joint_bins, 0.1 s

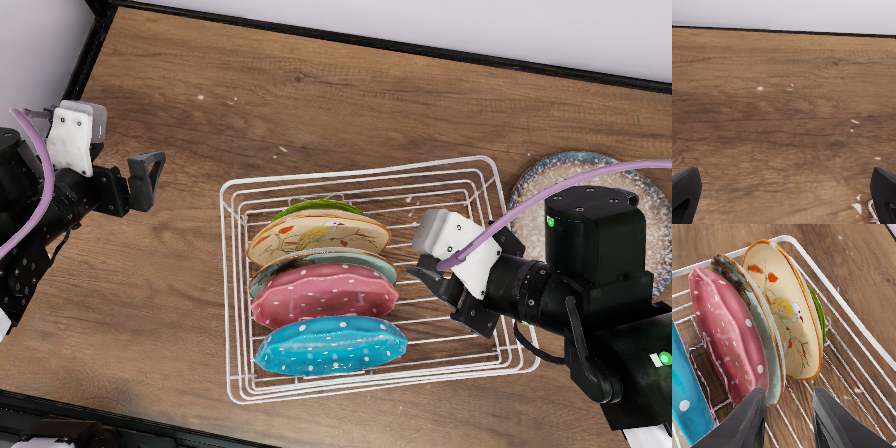R joints 25 80 72 -41 -33 -41, 292 -69 246, 26 72 -64, 96 -25 11, 24. L joints 9 73 47 -9 16 3, 383 321 189, 82 -14 -55, -9 -99 11, 88. Camera 151 1 758, 31 6 -95, 18 -98 0

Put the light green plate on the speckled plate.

134 133 136 124 132 122 68 128 128 128 128 128 128 255
